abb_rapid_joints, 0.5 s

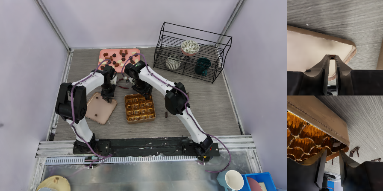R joints 46 143 135 -86 4 -6, 309 -7 67, 0 -10 -99, 79 -60 6, 25. L joints -14 105 67 -49 0 -6, 288 231 33, 5 -1 -100, -13 -99 0, 11. Camera -133 0 939, 45 2 -89, 2 -100 -1
T_ROB_R: MoveAbsJ [46.2,143.1,134.6,-86.0,4.5,-6.2], vmax, fine, tool0;
T_ROB_R: g_MoveTo 24.9;
T_ROB_L: MoveAbsJ [-14.3,105.1,67.4,-49.2,-0.4,-6.4], vmax, fine, tool0;
T_ROB_L: g_MoveTo 11.3;

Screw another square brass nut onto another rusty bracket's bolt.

T_ROB_R: MoveAbsJ [46.5,127.3,125.1,-80.4,5.2,-4.6], vmax, fine, tool0;
T_ROB_R: g_MoveTo 24.8;
T_ROB_L: MoveAbsJ [-14.8,104.1,73.5,-54.7,0.8,-7.9], vmax, fine, tool0;
T_ROB_L: g_MoveTo 0.0;
